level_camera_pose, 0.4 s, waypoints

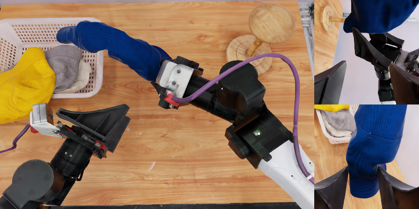R 3 527 226, -85 21 48, 36 -44 82, 48. L -73 503 125, 46 13 88, 6 -99 11, 70. Camera 823, 0 96 28, 100 0 0
R501632307415521548536456582048 L482626281546513588506401511070

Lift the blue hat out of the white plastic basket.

R504629309408520535539526588004 L491628288545505589503400504070
